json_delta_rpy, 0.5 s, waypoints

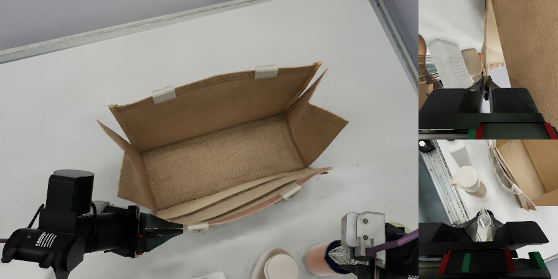R 148 -207 173, 28 70 -66, 93 -37 -1, 32. L 263 47 132, 0 -74 -68, 91 -28 30, 3. Camera 163 4 818, 33 -8 -94, -25 -97 -1

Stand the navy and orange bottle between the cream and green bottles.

{"right": {"position": {"x": -1.0, "y": -0.1, "z": -11.0}, "rotation": {"roll": -0.3, "pitch": 0.1, "yaw": 0.2}, "grip": 0.55}, "left": {"position": {"x": 7.0, "y": 8.4, "z": -24.3}, "rotation": {"roll": 5.0, "pitch": 0.9, "yaw": 2.5}, "grip": 0.01}}
